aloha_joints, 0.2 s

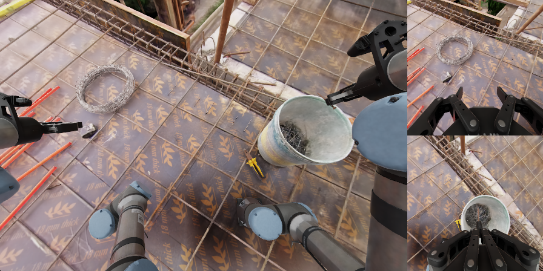R joints -86 -72 -82 -102 84 -13, 395 -476 519, 24 -8 -97, 27 -95 14, 3. L joints -46 -53 -111 -85 70 42, 376 397 426, 48 -1 -88, -3 -100 0, 87. Camera 178 -109 886, 30 2 -95, -1 -100 -3
[-0.795, -0.928, -1.937, -1.488, 1.219, 0.741, 0.99, -1.499, -1.263, -1.425, -1.787, 1.475, -0.235, 0.03]

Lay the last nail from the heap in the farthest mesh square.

[-0.795, -0.928, -1.937, -1.488, 1.219, 0.741, 1.00, -1.396, -1.480, -1.308, -1.626, 1.439, -0.012, 0.00]
